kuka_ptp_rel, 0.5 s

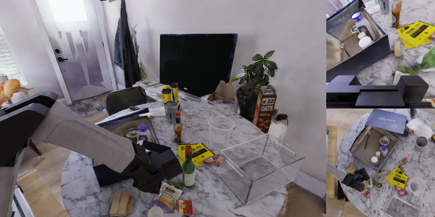R joints -31 118 71 -27 -45 -49, 377 -116 51, 52 51 -68, 48 -84 -26, 38. Camera 131 -427 554, 67 58 -45, 63 -78 -6

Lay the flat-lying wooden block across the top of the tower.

PTP_REL {A1 3.43, A2 2.98, A3 -1.79, A4 19.79, A5 3.53, A6 9.87}
